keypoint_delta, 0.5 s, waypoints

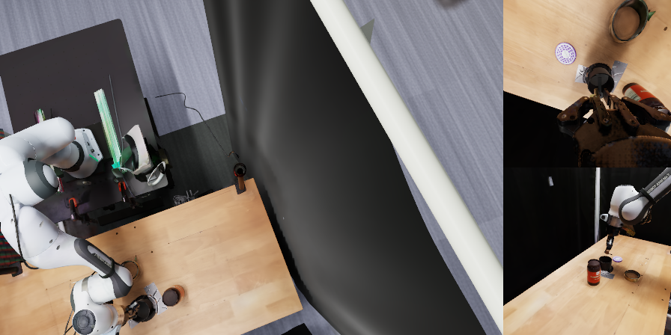R -455 1426 -263, 9 99 -13, 71 3 71, 18. Camera 1545, 0 98 21, 100 0 0

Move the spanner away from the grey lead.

R507510493518501516492499492
